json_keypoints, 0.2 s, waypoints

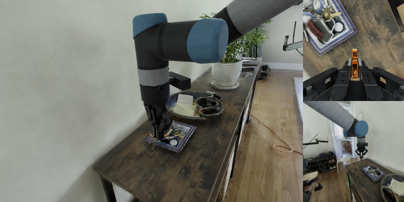R 525 109 122, -1 -1 -100, -87 49 0, 10. Camera 299 435 410, 54 -73 -43, -82 -56 -8
{"arm": {"points": [525.7, 109.5, 242.2, 537.6, 101.6, 122.1, 511.9, 116.1, 122.3]}}

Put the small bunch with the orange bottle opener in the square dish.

{"arm": {"points": [526.7, 104.9, 245.4, 535.8, 99.5, 125.5, 518.0, 109.6, 125.4]}}
